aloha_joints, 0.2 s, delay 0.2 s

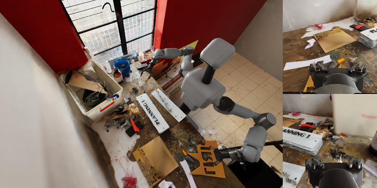R joints 42 -55 -65 123 55 -34 -50, 296 -469 141, 76 27 -60, 35 -94 1, 89. L joints 133 -42 -110 -120 -49 31 53, 312 426 139, 69 -41 -59, -52 -86 -1, 89. Camera 762 227 1193, -27 -44 -86, -85 53 0
[2.327, -0.738, -1.921, -2.096, -0.861, 0.544, 0.931, 1.00, 0.727, -0.953, -1.126, 2.143, 0.954, -0.589, -0.876, 1.00]

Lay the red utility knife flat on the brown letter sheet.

[2.257, -0.327, -1.767, -1.870, -0.623, 0.380, 1.175, 1.00, 0.727, -0.953, -1.126, 2.143, 0.954, -0.589, -0.876, 1.00]
